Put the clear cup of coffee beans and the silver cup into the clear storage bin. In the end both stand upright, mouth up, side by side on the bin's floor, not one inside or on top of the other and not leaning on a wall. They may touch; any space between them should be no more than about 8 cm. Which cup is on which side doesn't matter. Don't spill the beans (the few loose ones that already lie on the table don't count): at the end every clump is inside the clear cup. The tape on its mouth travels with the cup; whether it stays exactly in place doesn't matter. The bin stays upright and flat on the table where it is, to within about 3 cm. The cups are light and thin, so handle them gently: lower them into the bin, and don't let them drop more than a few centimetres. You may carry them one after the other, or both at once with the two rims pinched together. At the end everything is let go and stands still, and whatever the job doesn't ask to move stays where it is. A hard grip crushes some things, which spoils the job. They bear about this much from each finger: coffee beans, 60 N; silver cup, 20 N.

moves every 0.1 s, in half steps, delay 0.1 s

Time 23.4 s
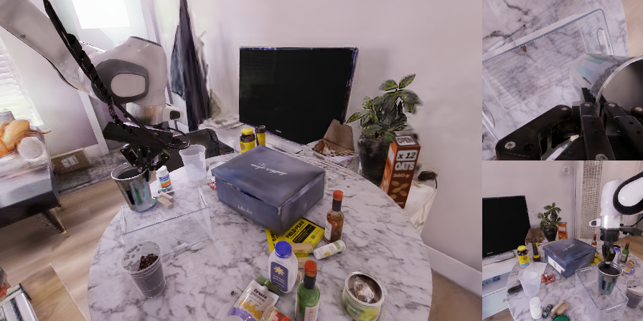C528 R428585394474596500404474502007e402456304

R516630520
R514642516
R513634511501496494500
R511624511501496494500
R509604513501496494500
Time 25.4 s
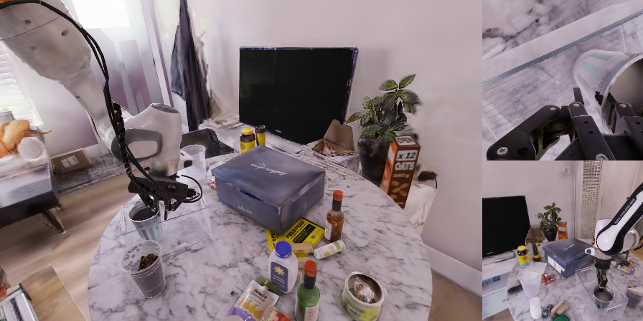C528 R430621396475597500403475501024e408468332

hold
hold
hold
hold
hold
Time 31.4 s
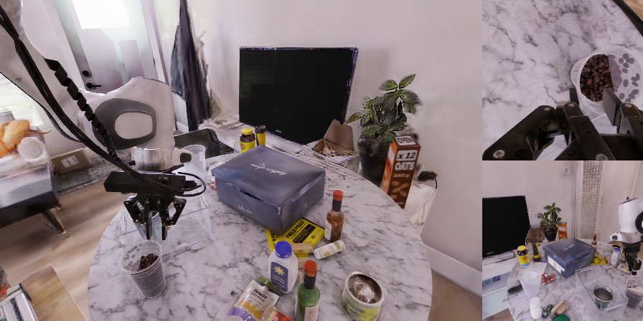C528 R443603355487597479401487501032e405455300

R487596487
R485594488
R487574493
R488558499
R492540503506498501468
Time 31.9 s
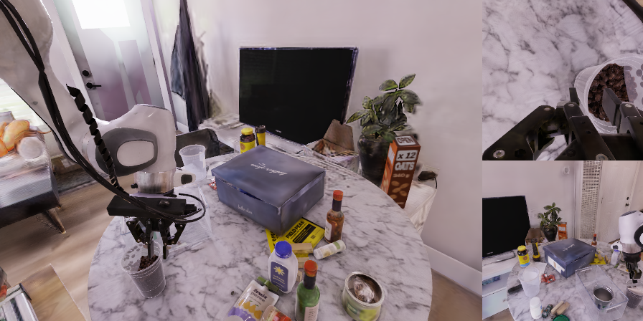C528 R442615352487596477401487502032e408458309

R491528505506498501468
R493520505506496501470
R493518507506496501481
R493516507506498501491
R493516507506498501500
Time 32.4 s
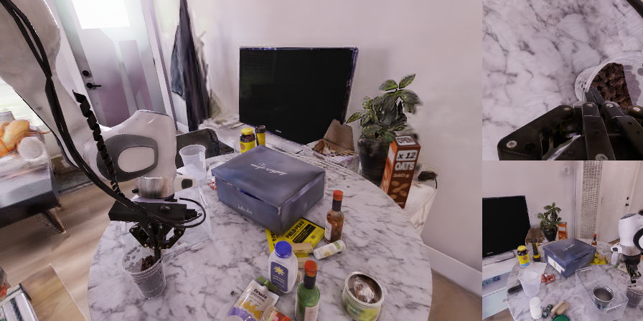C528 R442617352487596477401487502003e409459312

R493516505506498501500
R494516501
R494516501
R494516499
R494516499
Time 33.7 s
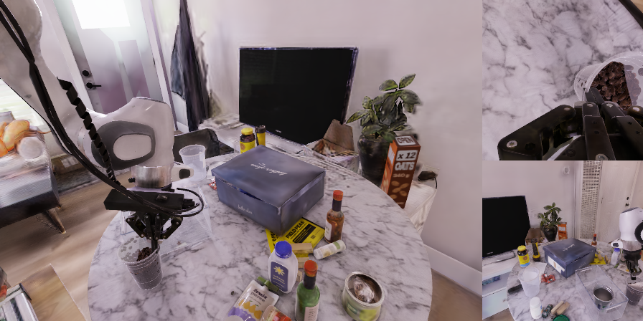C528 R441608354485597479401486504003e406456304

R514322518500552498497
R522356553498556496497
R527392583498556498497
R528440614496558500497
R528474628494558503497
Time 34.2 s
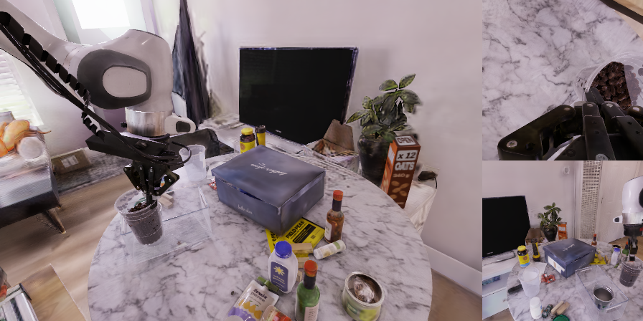C528 R444582363481598489407486534003e400454286

R531498638490558503497
R533510642489558505497
R533512638489548505497
R534512630492540503497
R529510604492526503497
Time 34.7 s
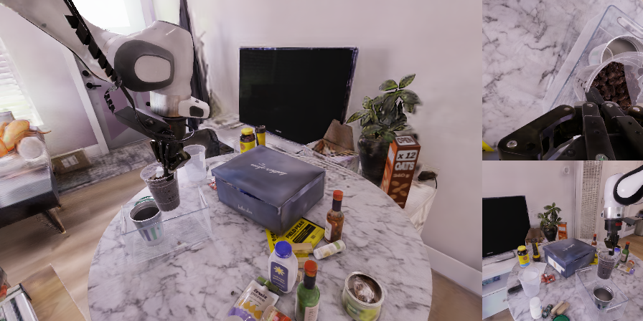C528 R448580386477597496424485563003e404456302

R523506581492518503497
R513502550494510503497
R507498527494508503497
R501496512494506503497
R497494506496506504497
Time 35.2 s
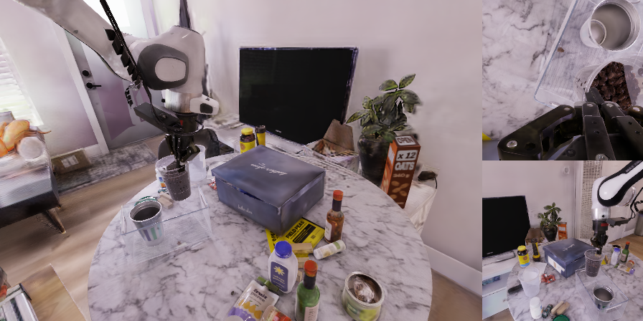C528 R452581398477597497429486569003e408459313

R498494504496504504497
R498494504496504504497
R498496504
hold
hold
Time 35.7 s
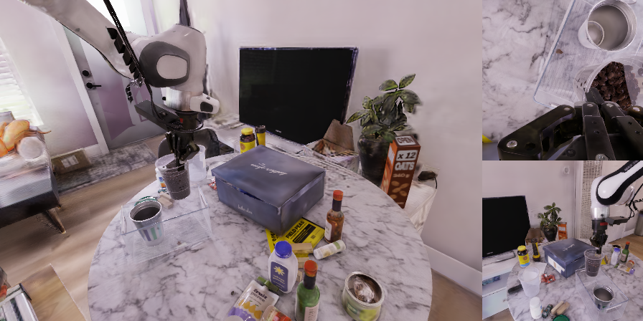C528 R451580399476597495430486570003e408459314

hold
hold
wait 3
R502514502
R504532504
R503568508
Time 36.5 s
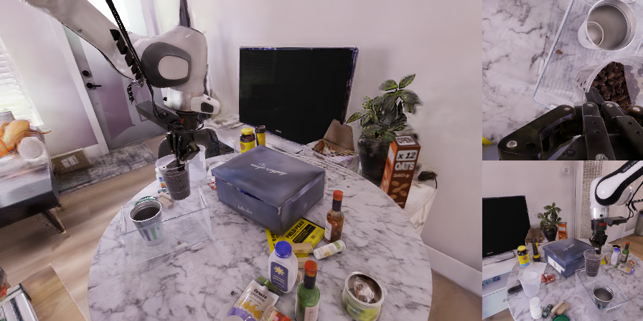C528 R451581399475597495431486571003e409460316

R507598511
R511620511
R511628507
R510620503504496496497
R510608499504496496497
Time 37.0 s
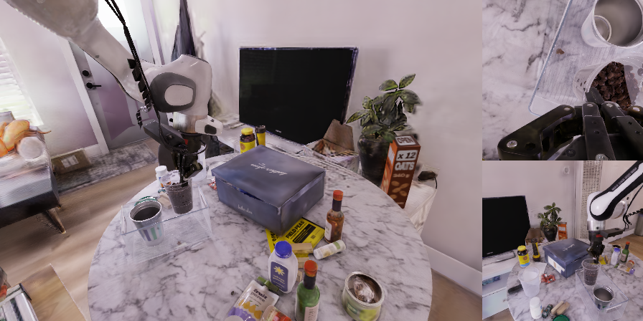C528 R451598400474596493432487572003e412464325

R510590497504496496497
R510576497506496497497
R510560499506496497497
R510550499506496497497
R510536499506494497497
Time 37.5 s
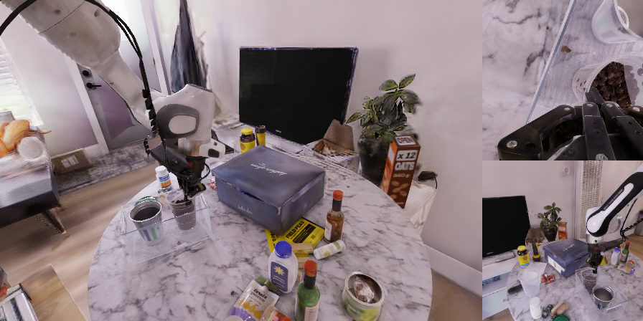C528 R451613400474596493432487573003e415470333

R512526501506494497497
R512516501506494497515
R512512501506496497515
R510512499506496497514
R510512499506496497500
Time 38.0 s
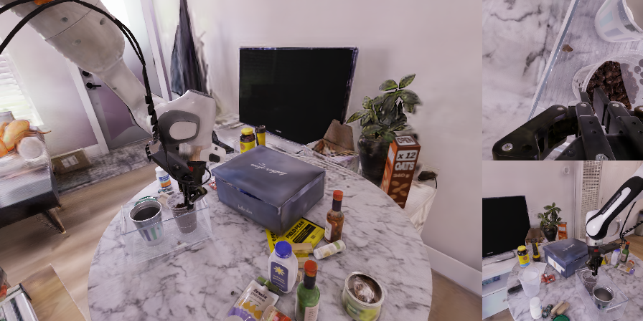C528 R451616400474596493432487572015e416472335

R510510499504496496500
R510510499504496496500
R508510497504496496500
R504506496
R501504494
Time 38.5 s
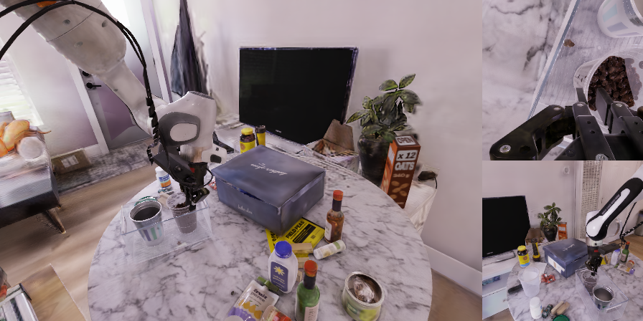C528 R452617401476597495431487571018e416472335

R497500494
R496498496
R496496498
R498496498
R498494498
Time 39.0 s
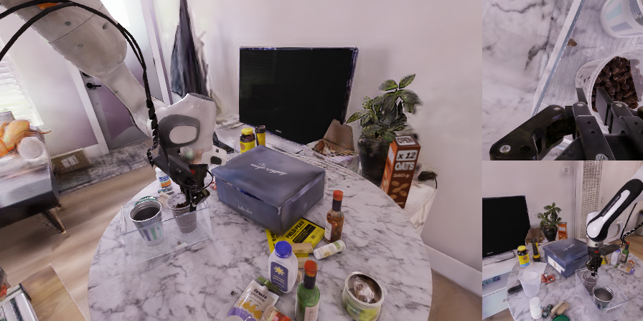C528 R452618400476597495430487570018e416472335

R498494498
R498494498
R498494498
R498496498
R498496500
R500498500
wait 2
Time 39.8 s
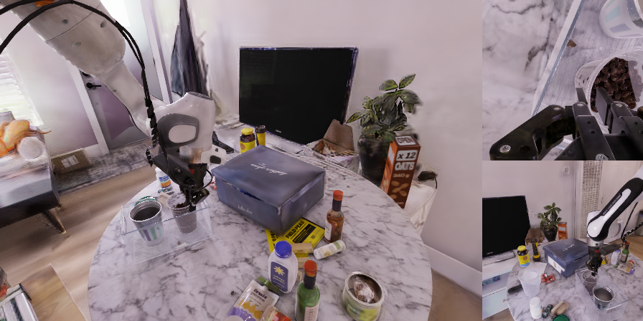C528 R452617400476597495430486570018e416471334

hold
R502486500
R504470500
R510438499
R513410495
R517384490496500502540
R520366486494500501540
R522372486492502501540
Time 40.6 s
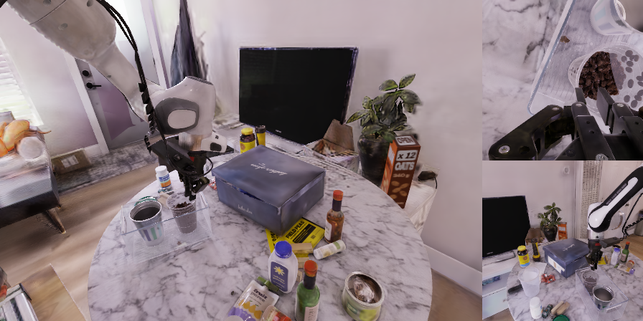C528 R453606402476597498430484570025e414467329

R521384488492502499540
R519412490492502499540
R517436492490502499539
R515464492490502499530
R515482492490502497520
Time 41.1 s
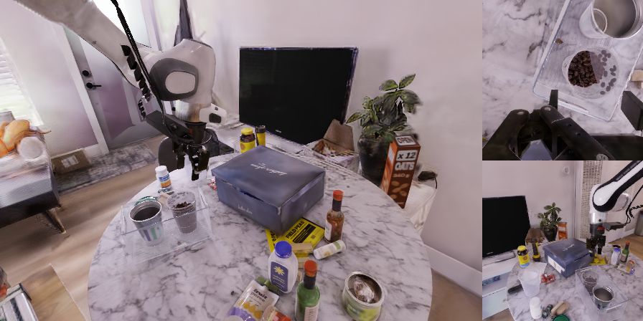C528 R455587401475597499430482569072e411462319

R515494492490502497511
R513496491488502499500
R513496491490502499500
R513496493490502499500
R512496497492502497500
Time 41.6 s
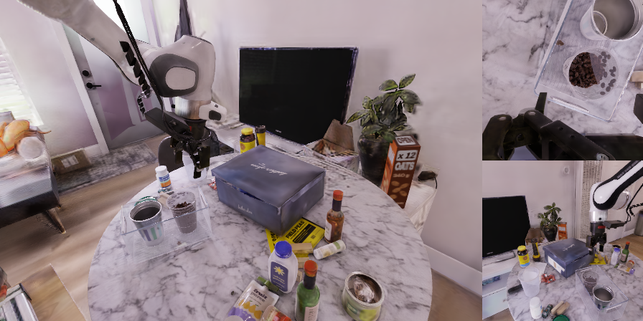C528 R455586400475597498430484570088e411461318

R510500501494500497500
R506502503
R504506504
R502506504
R500506504
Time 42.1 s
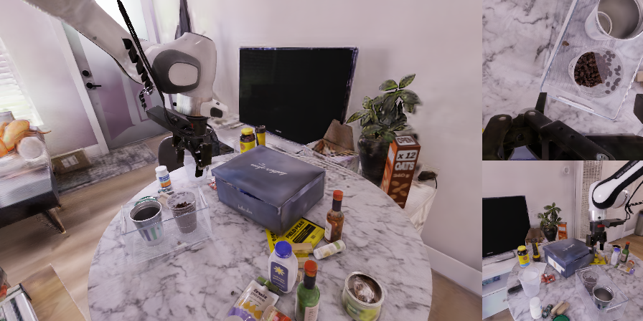C528 R457585400476597495430486570088e411462319

hold
hold
hold
hold
hold
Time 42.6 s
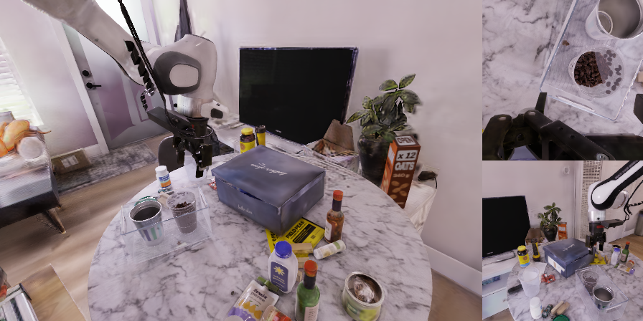C528 R457586400476597495430487570088e411462320

hold
hold
hold
hold
hold
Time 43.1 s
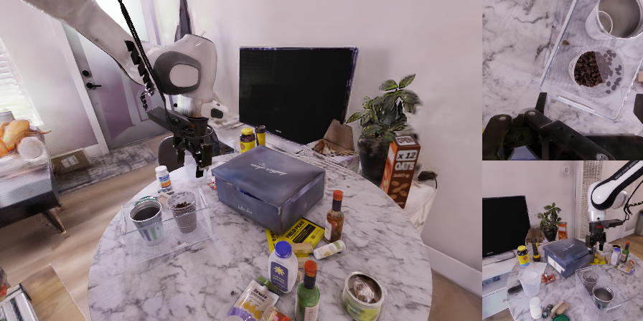C528 R457586400476597495430487570088e411462320

hold
hold
hold
hold
hold
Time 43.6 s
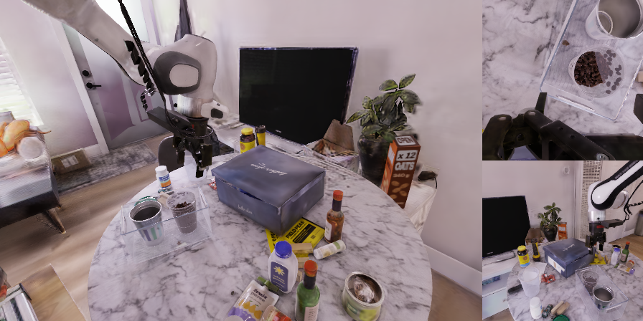C528 R457586400476597495430487570088e411462320

done
